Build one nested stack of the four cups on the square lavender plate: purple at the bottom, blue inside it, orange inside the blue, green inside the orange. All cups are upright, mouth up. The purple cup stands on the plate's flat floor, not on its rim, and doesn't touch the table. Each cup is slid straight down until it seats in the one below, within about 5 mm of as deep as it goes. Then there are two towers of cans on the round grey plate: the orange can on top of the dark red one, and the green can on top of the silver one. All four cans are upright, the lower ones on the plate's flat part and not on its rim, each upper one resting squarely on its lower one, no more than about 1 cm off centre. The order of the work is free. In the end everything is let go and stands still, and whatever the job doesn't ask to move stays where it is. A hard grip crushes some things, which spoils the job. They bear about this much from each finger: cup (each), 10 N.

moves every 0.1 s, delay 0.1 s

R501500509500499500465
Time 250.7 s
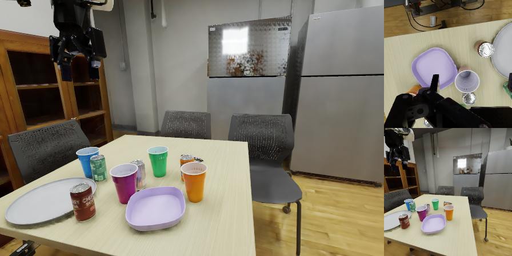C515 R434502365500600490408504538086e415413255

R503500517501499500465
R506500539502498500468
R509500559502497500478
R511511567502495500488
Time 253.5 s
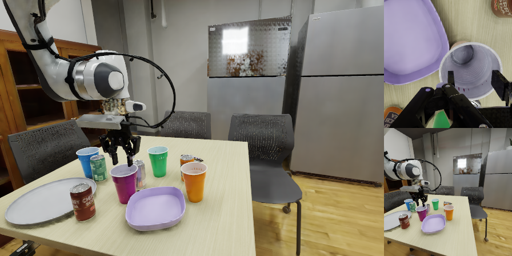C515 R439569397500600499403500524052e429424313

R499498499
hold
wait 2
R499500498
R499501498
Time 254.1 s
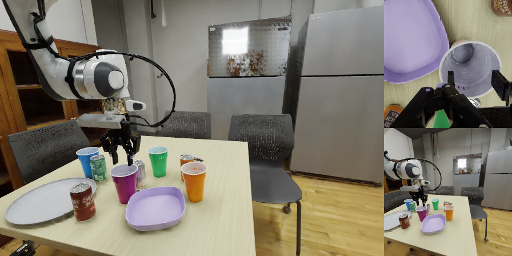C515 R439569397500600500403500524052e429424313

R499501498
R499501498
R499500498
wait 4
R499506501
R499514501
R499521502
R500526504
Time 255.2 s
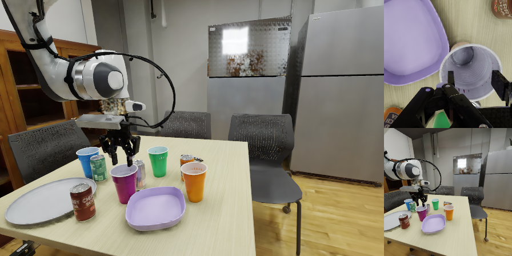C515 R439570396500600499403500523052e429424313

R500525505
R501526506
R501524506
R502523507
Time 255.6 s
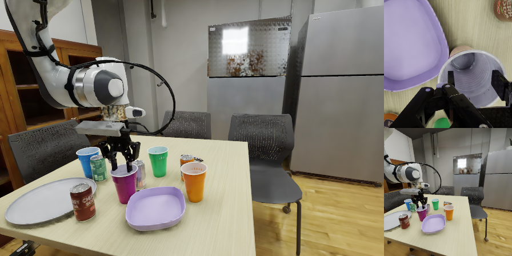C515 R439574395499600499403500523052e430425316

R502523507
R502523508
R502522508
R502521509
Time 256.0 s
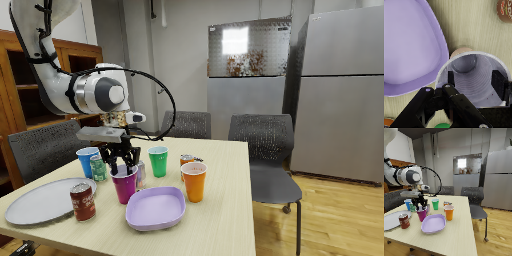C515 R438578395499600499403499523052e430427318

R502520509
R502519508
R502517508
R502516507
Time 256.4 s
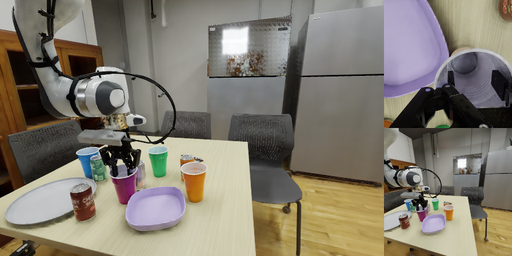C515 R438580395499600500403499523052e431428319

R502515507
R502514507
R502514507
R502513508
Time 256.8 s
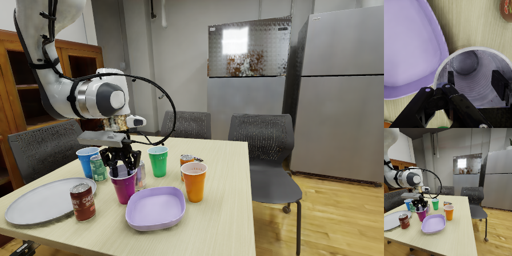C515 R439581395499600500403499522052e431429320

R501512507
R501510504
R501508500
R501506498
